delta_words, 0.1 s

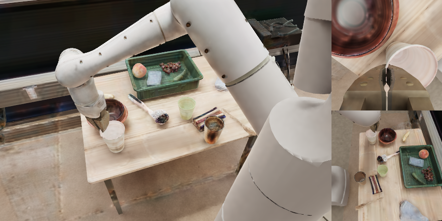R -231 655 532, 14 99 -6, 90 -15 -42, 8. Camera 754, 0 72 69, 100 0 0

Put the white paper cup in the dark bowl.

R up 26 tipaway 0 close 2
